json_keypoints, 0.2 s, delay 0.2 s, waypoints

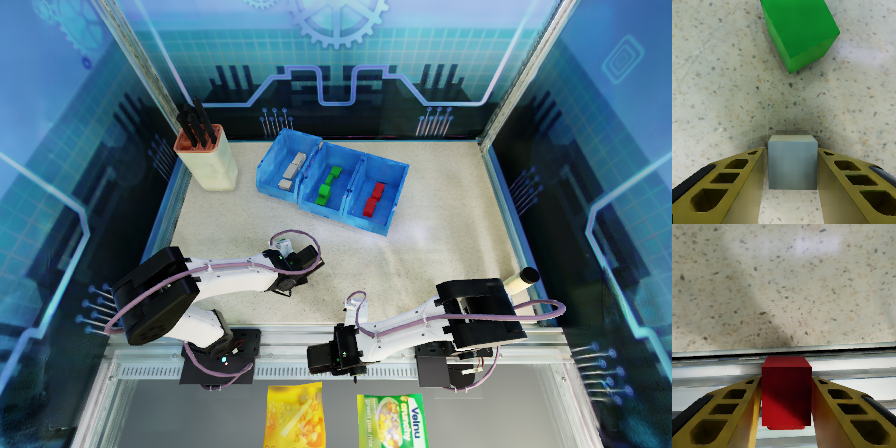R 26 -43 22, 40 -3 -92, -6 -100 1, 38. L 191 144 19, 39 12 -91, 27 -96 -1, 35. Camera -113 2 847, 50 0 -87, 0 -100 0
{"right": {"points": [-21.2, -39.9, 132.3, 28.0, -14.5, 22.0, 24.7, -72.5, 22.4]}, "left": {"points": [143.7, 129.5, 128.5, 198.1, 117.0, 18.7, 183.2, 170.3, 19.2]}}

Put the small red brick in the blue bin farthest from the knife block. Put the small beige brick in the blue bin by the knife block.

{"right": {"points": [-21.3, -40.1, 135.0, 27.8, -21.6, 24.8, 25.3, -65.3, 25.1]}, "left": {"points": [144.6, 128.1, 130.7, 196.7, 121.9, 20.8, 185.2, 162.0, 21.0]}}
